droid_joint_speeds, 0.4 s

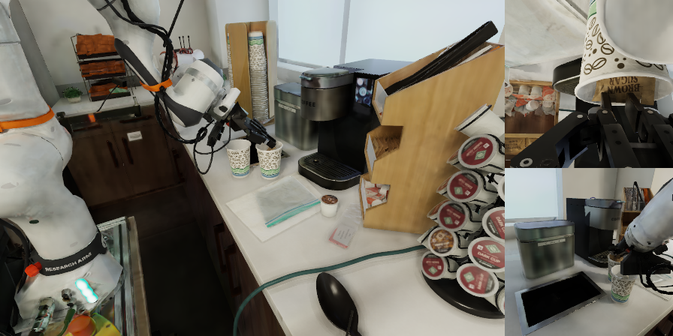R joints -7 3 27 -138 -89 143 124, 565 114 124, 65 -38 -66, 50 87 0, 21. Camera 201 -567 468, 34 80 -49, 90 -43 -7

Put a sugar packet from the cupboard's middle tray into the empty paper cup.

[0.00, 0.07, 0.00, 0.01, -0.07, -0.03, 0.07, 1.00]
